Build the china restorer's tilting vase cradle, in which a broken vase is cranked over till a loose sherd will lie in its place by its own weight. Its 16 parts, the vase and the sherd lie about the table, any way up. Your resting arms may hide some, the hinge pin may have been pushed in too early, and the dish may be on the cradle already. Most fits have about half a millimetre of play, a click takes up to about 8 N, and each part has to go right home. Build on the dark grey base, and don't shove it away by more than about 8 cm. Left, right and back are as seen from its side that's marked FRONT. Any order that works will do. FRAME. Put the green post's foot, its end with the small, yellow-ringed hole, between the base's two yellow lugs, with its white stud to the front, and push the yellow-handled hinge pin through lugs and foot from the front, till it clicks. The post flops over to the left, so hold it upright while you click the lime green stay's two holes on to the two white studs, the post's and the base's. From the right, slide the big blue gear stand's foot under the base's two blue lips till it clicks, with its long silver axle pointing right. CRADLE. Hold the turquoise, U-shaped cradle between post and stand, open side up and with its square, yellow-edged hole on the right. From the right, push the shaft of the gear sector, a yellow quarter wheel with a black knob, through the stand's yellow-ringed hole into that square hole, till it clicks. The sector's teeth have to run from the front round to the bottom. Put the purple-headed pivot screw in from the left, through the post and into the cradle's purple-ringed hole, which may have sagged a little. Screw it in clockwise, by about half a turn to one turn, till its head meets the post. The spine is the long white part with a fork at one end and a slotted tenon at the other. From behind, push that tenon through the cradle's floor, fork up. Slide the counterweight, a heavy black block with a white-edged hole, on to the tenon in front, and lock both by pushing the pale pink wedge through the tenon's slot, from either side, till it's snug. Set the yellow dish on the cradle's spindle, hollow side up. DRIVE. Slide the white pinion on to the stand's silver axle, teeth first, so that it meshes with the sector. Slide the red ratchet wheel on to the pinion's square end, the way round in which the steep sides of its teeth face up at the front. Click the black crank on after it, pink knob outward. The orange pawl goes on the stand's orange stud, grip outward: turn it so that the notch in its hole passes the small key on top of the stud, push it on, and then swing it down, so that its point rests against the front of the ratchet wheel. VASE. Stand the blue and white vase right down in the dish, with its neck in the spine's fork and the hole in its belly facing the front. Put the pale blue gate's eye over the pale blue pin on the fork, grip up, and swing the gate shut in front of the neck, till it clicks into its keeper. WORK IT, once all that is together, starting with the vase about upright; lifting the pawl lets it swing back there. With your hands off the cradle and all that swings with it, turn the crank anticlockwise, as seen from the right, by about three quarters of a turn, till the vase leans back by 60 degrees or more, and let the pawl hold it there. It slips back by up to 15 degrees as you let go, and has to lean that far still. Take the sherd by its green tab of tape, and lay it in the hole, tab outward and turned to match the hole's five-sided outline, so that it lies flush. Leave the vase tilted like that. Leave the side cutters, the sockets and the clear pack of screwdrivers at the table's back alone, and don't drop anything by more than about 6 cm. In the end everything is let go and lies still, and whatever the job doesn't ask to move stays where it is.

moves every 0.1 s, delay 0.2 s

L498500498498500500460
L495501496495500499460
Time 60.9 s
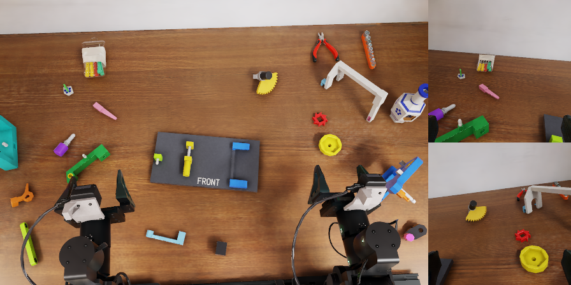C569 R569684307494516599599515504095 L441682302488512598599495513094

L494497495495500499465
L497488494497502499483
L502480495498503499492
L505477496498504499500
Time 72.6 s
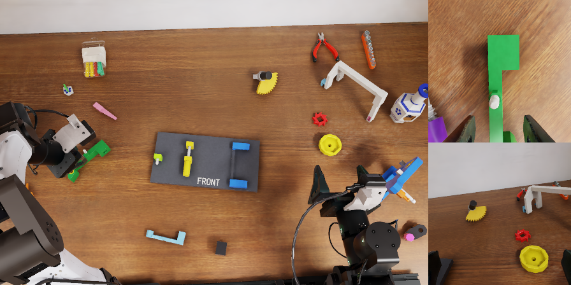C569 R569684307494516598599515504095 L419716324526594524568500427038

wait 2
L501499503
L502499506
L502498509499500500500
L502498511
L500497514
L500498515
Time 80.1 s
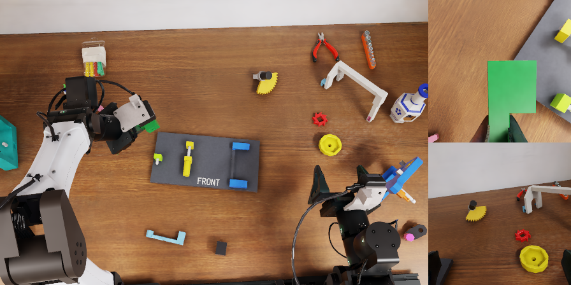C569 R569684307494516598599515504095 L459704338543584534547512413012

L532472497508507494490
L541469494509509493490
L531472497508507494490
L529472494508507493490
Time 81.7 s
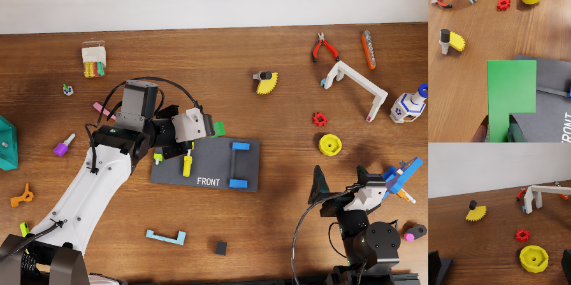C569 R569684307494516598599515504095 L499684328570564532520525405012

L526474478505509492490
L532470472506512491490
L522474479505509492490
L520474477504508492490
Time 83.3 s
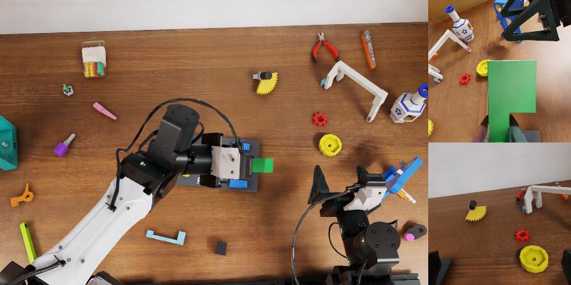C569 R569684307494516598599515504095 L522674307588546512496533406012

L503488492503502496490
L501488494502501497490
L501487496502501497490
L501488496502501497490
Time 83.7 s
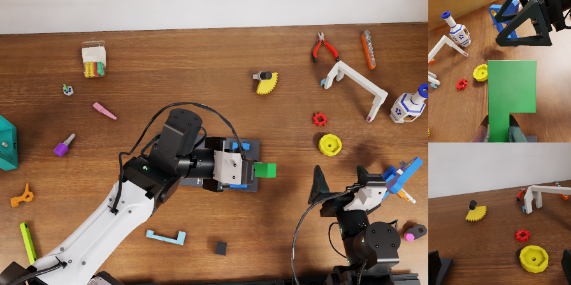C569 R569684307494516598599515504095 L524674305589544511494534406012

L500488496503501498490
L500488496503501498490
L501489496502501498490
L501494498
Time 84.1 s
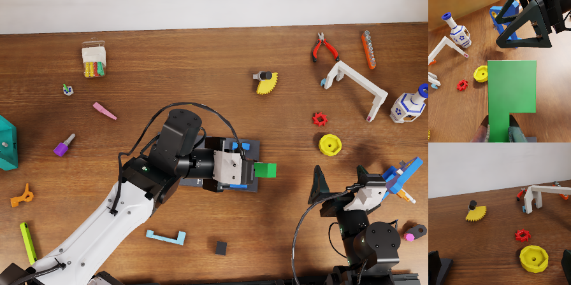C569 R569684307494516598599515504095 L524673305590543511495534406012

L501497499
hold
hold
hold
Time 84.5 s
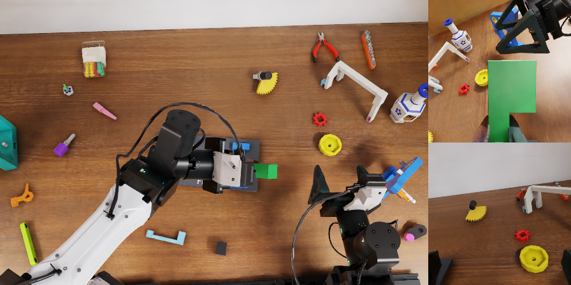C569 R569684307494516598599515504095 L524671304590542510494535407012

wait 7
R497500498498500500460
R495501496495500500460
R494499494494500499480
R496490494496501499500
R498486495497502499500
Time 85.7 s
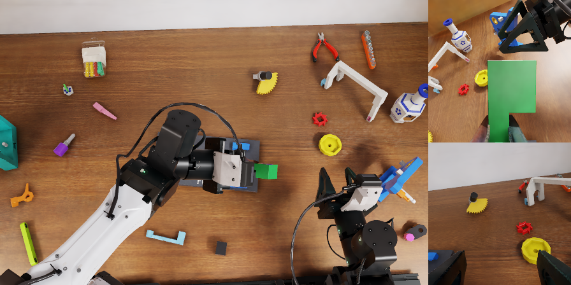C569 R567687306492522597599514505055 L524671304590542510494535407012

R500487495496502498500
R503487495496502498500
R505486496496502498500
R506481496493499498500
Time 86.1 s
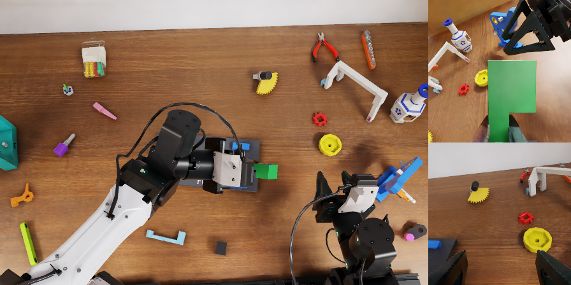C569 R566687304492529595599512504054 L524671304590542510494535407012

R508478496489496498500
R512463498490491503500
R511450500492486508500
R506436504500481514500
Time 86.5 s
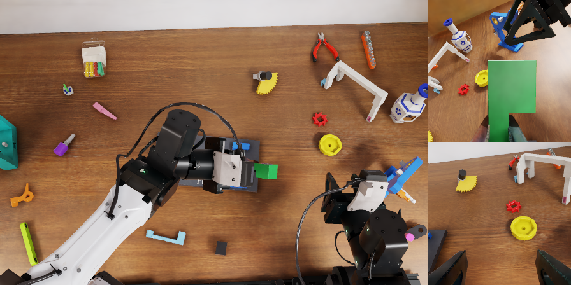C569 R572684302498542591599511497054 L524671304590542510494535407012

R498428507509477517500
R479428508511473516500
R462431507510471513500
R450450501506474506500
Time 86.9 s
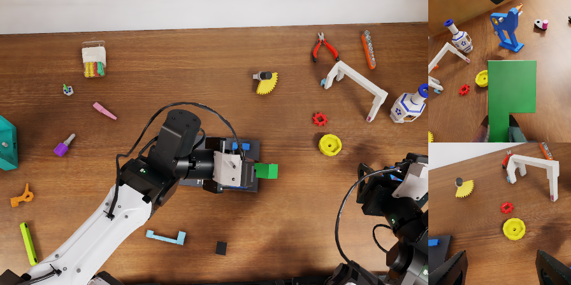C569 R581669303489550586596527497054 L524671304590542510494535407012

R447470496501479501500
R448486491496485499500
R471491493496494498500
R477493491495499500500
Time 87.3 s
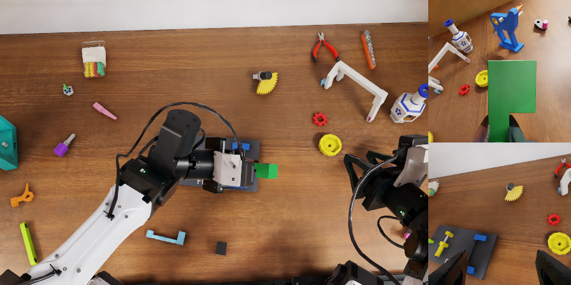C569 R566656303461546580591533525054 L524671304590542510494535407012

R474494489494500503500
R465493485494498505500
R479492489496502504500
R481493491494504509500
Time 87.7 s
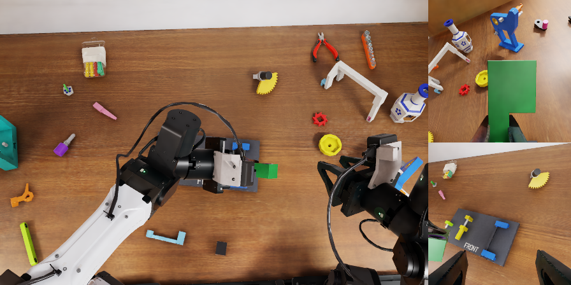C569 R553656300453551572588536532054 L524671304590542510494535407012

R477494490492504514500
R480493492494503513500
R481498492491504514500
R482503493489504514500
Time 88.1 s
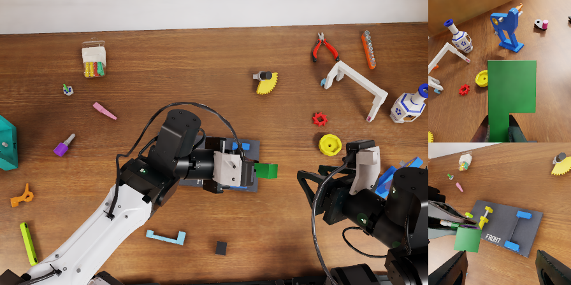C569 R544656295446552566583545532054 L524671304590542510494535407012

R482505493489503514500
R486509498491503511500
R489511501493503508500
R491512502494502506500
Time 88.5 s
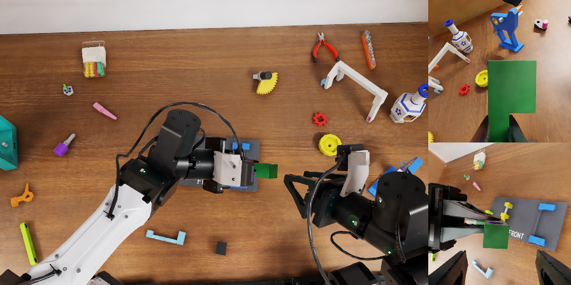C569 R538656293440550562577558527054 L524671304590542510494535407012

R492511502495501504500
R493510502495501504500
R492511502496500503500
R492512502495500503500
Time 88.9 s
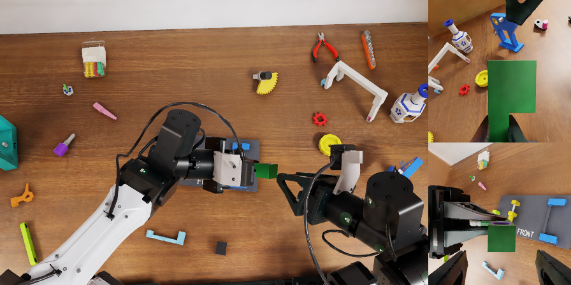C569 R535658294438549561573565523054 L524671304590542510494535407012

R492512502495500502500
R495509501496500501500
R497507501
R498506500
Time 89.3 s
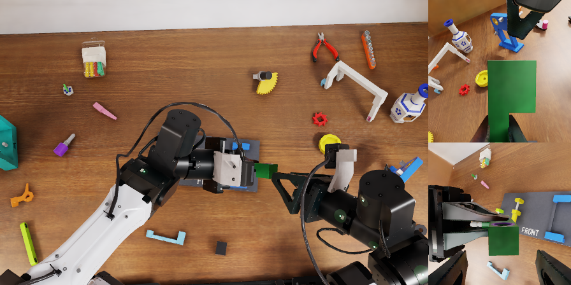C569 R533659295436549559571568521054 L524671304590542510494535407012

R498506500
R498506500
R498505500
R499504500
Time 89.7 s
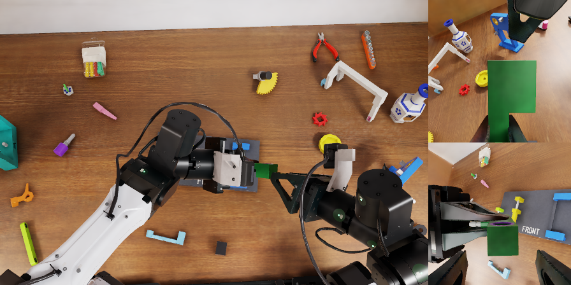C569 R533660295436549559571568520054 L524671304590542510494535407012

R499502501
hold
hold
hold
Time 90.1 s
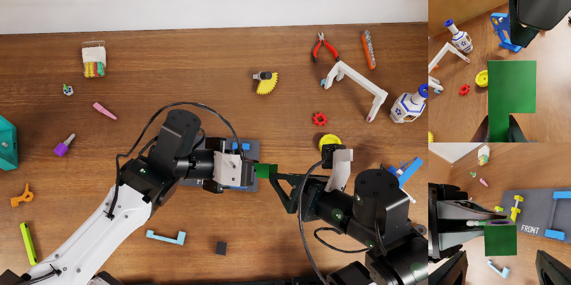C569 R533661295436550558571568519054 L524671304590542510494535407012

hold
R496503502501500501500
R492505505
R492508506
R493509508
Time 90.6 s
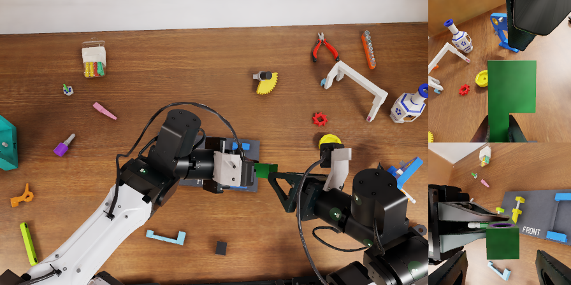C569 R531661295435549559570568521054 L524671304590542510494535407012

R494508508
R495507507
R498504504
R498504503
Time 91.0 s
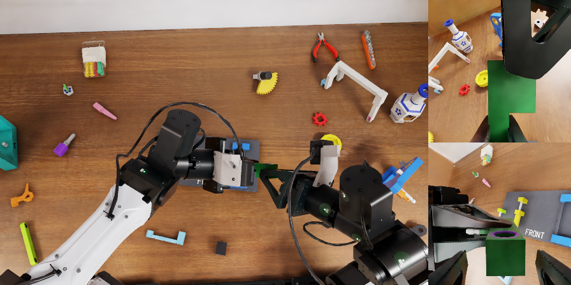C569 R528664298435549558570569521054 L524671304590542510494535407012

R497503504
R496504504
R496505505
R497504504
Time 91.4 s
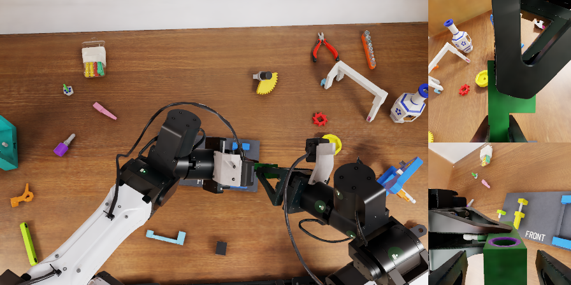C569 R527665299435549558570569521054 L524671304590542510494535407012

R497503503
R499502501
hold
hold
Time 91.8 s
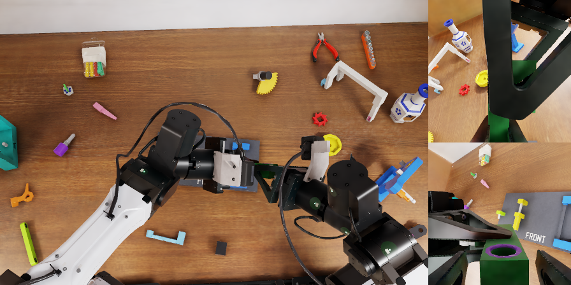C569 R526666300435549558570569520054 L524671304590542510494535407012

hold
hold
R500499500501500500460
R500499500501500500460
R500499500500500500482
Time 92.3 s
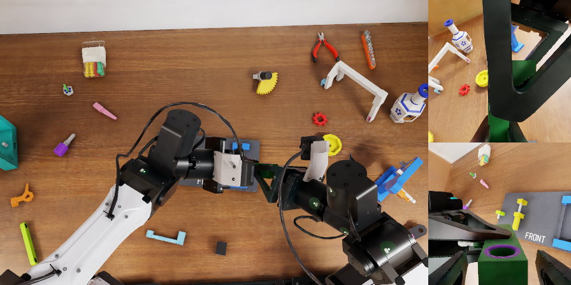C569 R526666300435549558570569520043 L524671304590542510494535407012

R500499500500500500486
R500499500500500500486
R500499500500500500486
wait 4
L500500500500500500524
L500500500500500500524
L500500500500500500517
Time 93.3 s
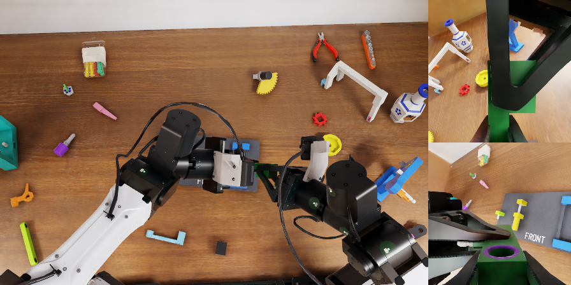C569 R526666300436549558570568520028 L524671304590542511494536407014

hold
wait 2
L496498500
L492496500
L487494499
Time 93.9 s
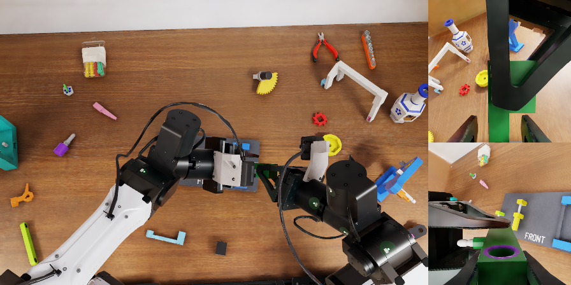C569 R526666300436549558570568520028 L524671304590542510494535407034

L485492499
L488493500
L490493499502502498500
L490494499
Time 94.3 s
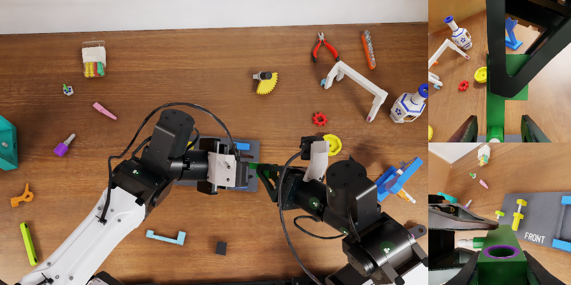C569 R526666300436549558570568520028 L521669303590543511495534406034

L490495499
L491494499
L491494498
L490494498
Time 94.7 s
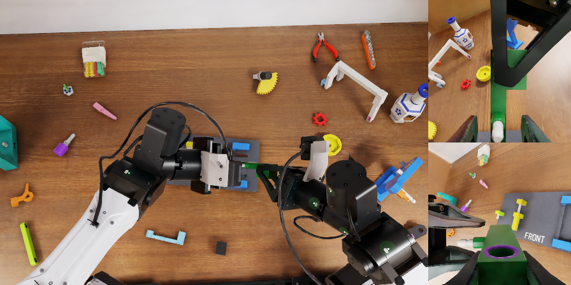C569 R526667300436549558570568520028 L518668303590542511495534406034

L491495499
L494496500
L497498500
L498499499
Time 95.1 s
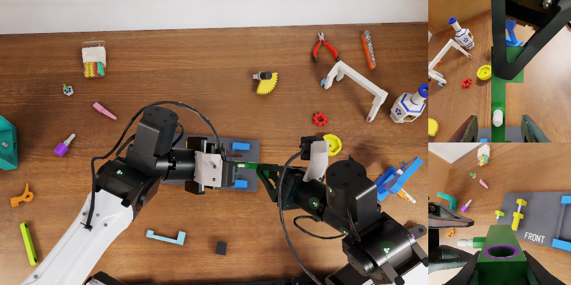C569 R526667300436549558570568520028 L515666302590542511495535406034

L498499499
L498499500
hold
hold
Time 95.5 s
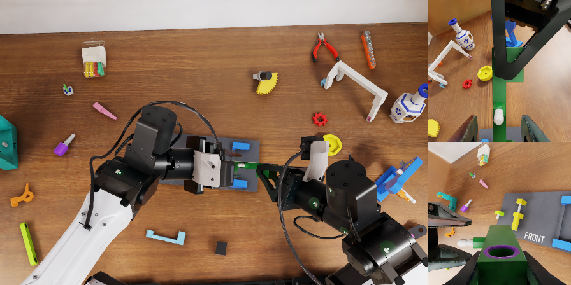C569 R526667300436549558570568520028 L515666302590542511495535407034

hold
hold
hold
L486503505496497501500
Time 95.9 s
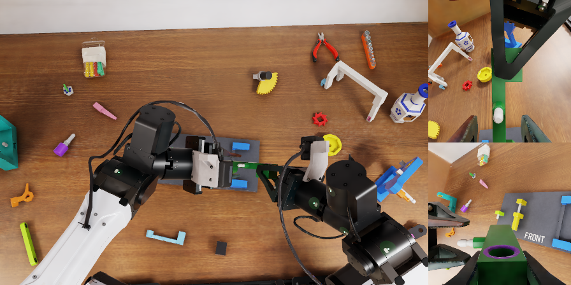C569 R526667300436549558570568520028 L515666302591541510494536407034

L472506510492494501500
L474504510494494500500
L477508512492494498500
L477515514488492497500
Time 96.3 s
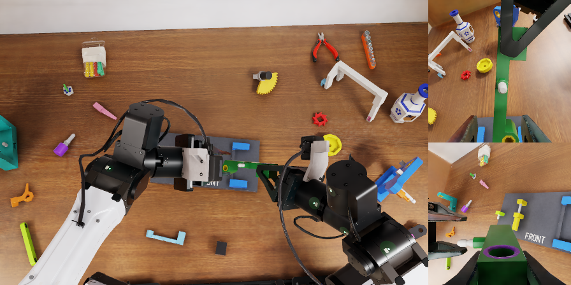C569 R526666300436549559570568520028 L509667304589543512499529404034

L483516512489494498500
L482523510485493498500
L478528510481491497500
L472532512478487496500
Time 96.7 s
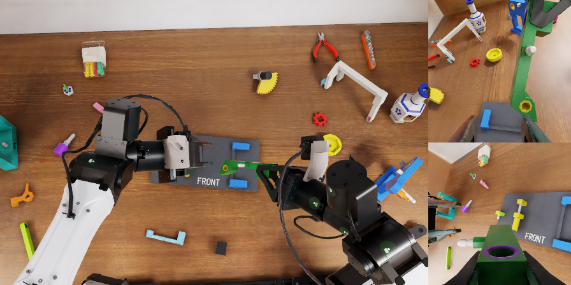C569 R526666300436549559570568520028 L501669309589542517508523403034

L471537510475487495500
L472539505474487494500
L472540503473486493500
L472538500473486492500
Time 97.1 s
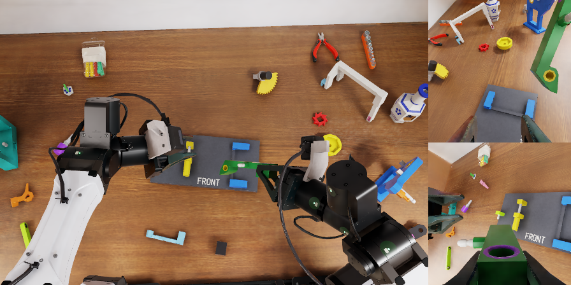C569 R526666300436549559570568520028 L491674316588542523522508403034

L472537499474486492500
L473536498475486491500
L474536495475487490500
L475535494475486488500
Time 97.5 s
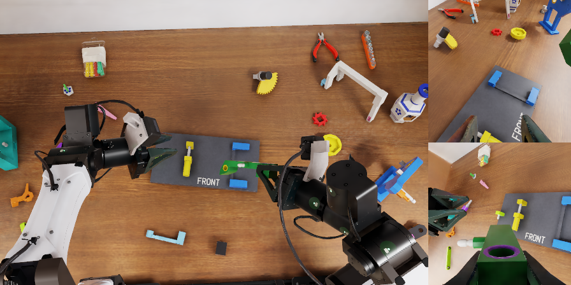C569 R526666300436549559570568520028 L480682319586541530538487408034

L476534492475486487500
L477532491476486487500
L479530491478487487500
L488524491483491489500
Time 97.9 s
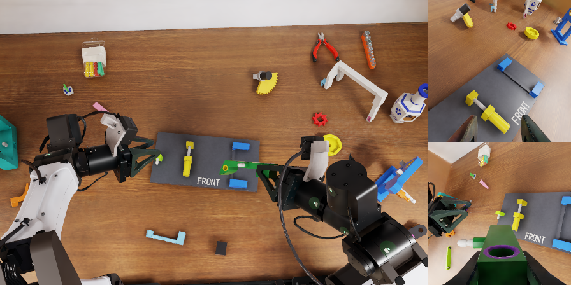C569 R526666300436549559570568520028 L469690320585539536550465420034

L492522490485492490500
L493521490486492490500
L492522490486492490500
L494521490486493491500
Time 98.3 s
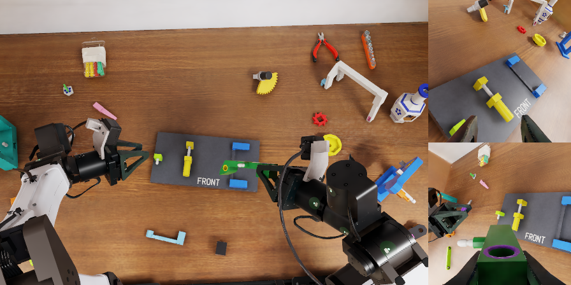C569 R526666300436549559570568520028 L463694320584537541554452432034

L500520491488495492500
L505519493489496492500
L508520493488496492500
L510521492487496491500
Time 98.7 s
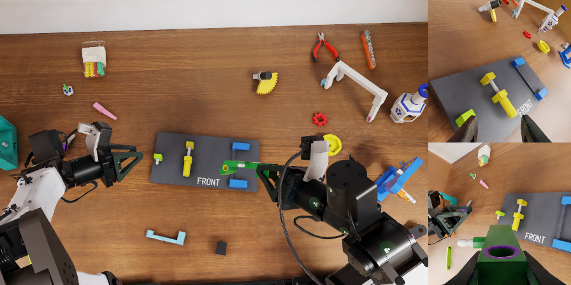C569 R526666300436549559570568520028 L459697321582535545556445439034

L510521491486496491500
L510520490486497492500
L511517489488498493500
L510514489491500495500
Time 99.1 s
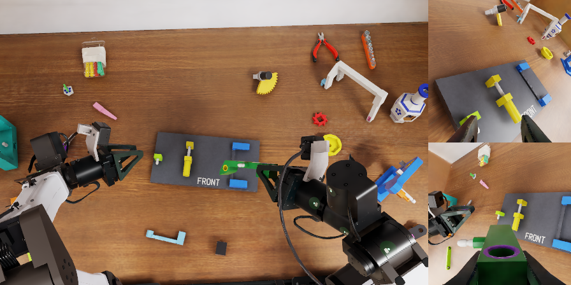C569 R526666300436549559570568520028 L459699322581533548557441443034

L510514488491500495500
L509513489493501496500
L509513488493501496500
L507510491495501497500
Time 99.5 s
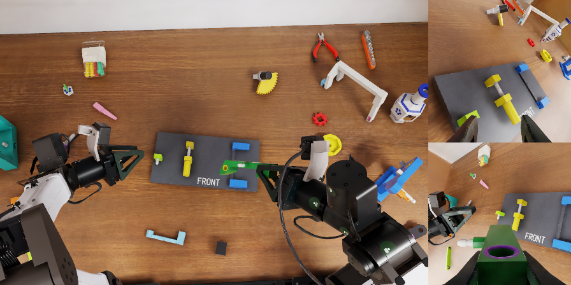C569 R526666300436549559570568520028 L459700322582533548557437447034

L504506495497501499500
L502502498
hold
hold
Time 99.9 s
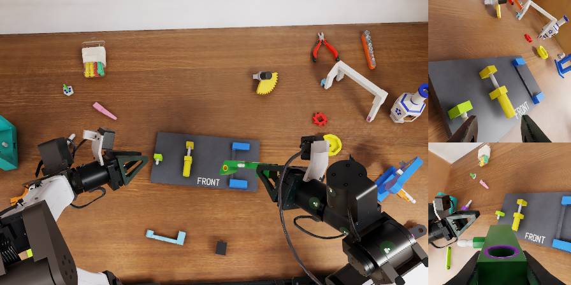C569 R526666300436549559570568520028 L461703320583533546554433450034

hold
R497483502501497498490
R495466505501495495490
R488463512504491490490
R483473516506486485490
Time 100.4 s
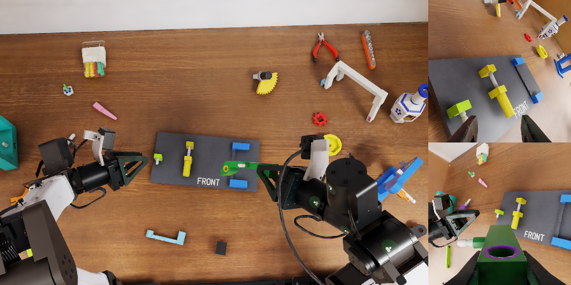C569 R526664301436552557571567519028 L461703319583533545554432450034

R480489518505483482490
R479496519505481481490
R478499519505479481490
R476496518507478483490
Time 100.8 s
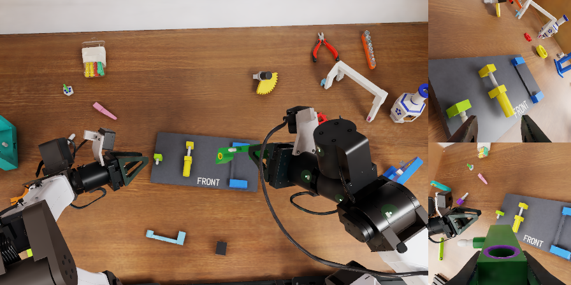C569 R520656307439561550578556527028 L461703319583533545554432450034

R475500518506476484490
R475505517505476484490
R474509518505475485490
R473512517504474486490
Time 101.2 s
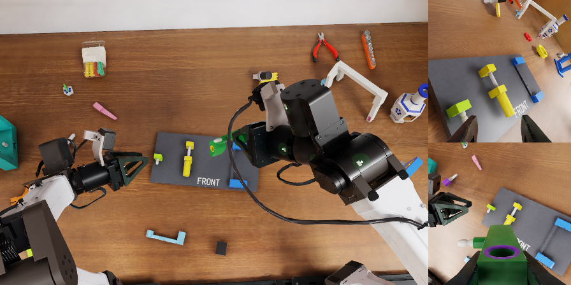C569 R513656314443572540581540543028 L461703319583533545554433450034

R474515517504474487490
R473517516503473488490
R474521514502473488490
R473523514502472489490
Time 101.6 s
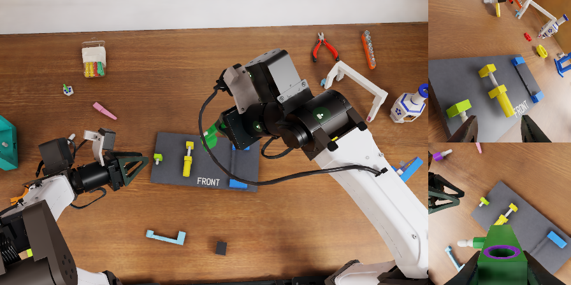C569 R506660321448581528574526562028 L462703319583533545554433450034

R474527513501472490490
R474530512501472491490
R475533509500471492490
R476535507499471493490
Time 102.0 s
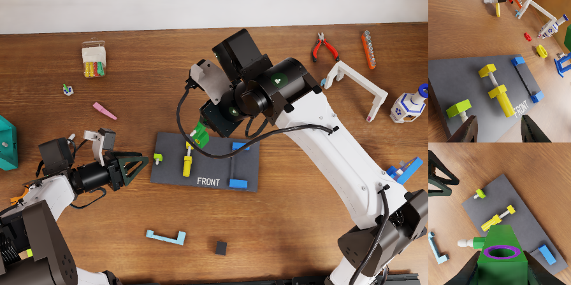C569 R498668327455588516560517578028 L462703319583533545554433450034

R478535505498472494490
R481533503498475496490
R484528501498479498490
R489518498498485500490
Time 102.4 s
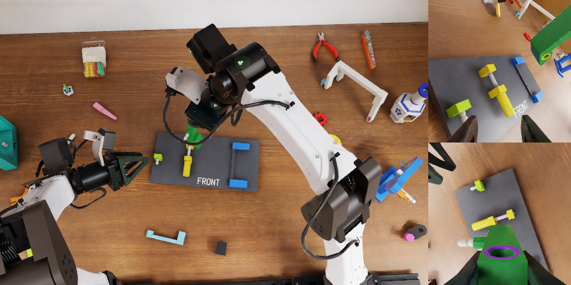C569 R491678331462592504540513591028 L462703319583533545554433450034

R491515496498487500490
R492514495497488500490
R491516496497489500490
R492518495496490500490
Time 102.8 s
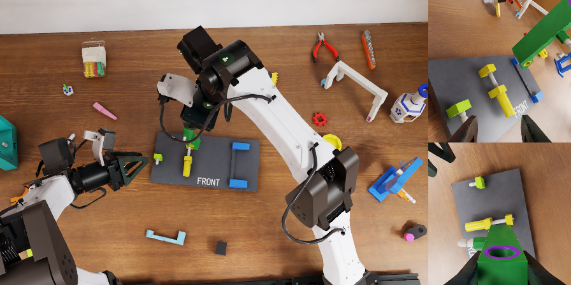C569 R489684332464593499527512595028 L462703319583533545554433450034

R493517495496491500490
R494515495496492500490
R493514495496492500490
R493515494496493500490
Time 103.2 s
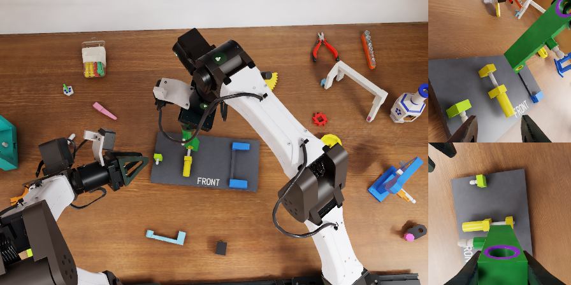C569 R488687333466594496520512597028 L462703319583533545554433450034

R494513495496494501490
R496510494496496501490
R496507495496497501490
R497507495496497501490
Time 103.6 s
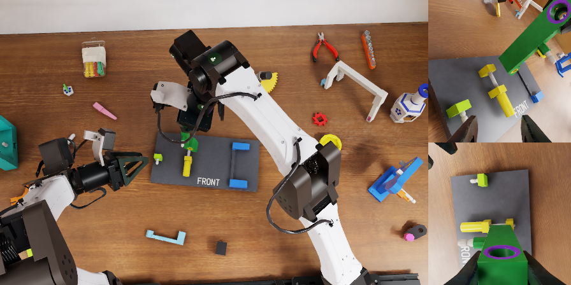C569 R487689333468594494516512598028 L462703319583533545554433450034

R497507495496497501490
R497508494496497501490
R497507495496498501490
R498504496
